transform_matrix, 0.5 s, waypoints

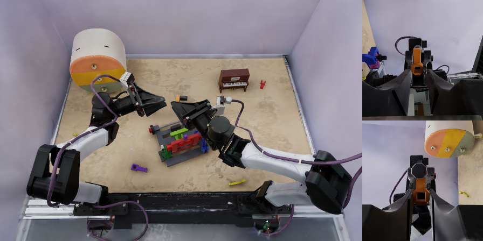R 274 21 286, 85 53 -2, 4 -9 -100, 23. L 294 74 286, 39 -92 9, -2 9 100, 25. Camera -162 13 966, 49 -1 -87, -1 -100 0
right matrix: 0.524 0.036 0.851 0.274 -0.846 -0.091 0.525 0.021 0.096 -0.995 -0.017 0.286; gripper: 0.023
left matrix: 0.922 -0.024 0.385 0.294 0.386 0.087 -0.918 0.074 -0.011 0.996 0.090 0.286; gripper: 0.025

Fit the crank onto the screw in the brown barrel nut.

right matrix: 0.567 0.238 0.789 0.264 -0.553 -0.600 0.579 -0.029 0.611 -0.764 -0.208 0.291; gripper: 0.000
left matrix: 0.921 -0.030 0.389 0.294 0.390 0.085 -0.917 0.073 -0.005 0.996 0.090 0.286; gripper: 0.026
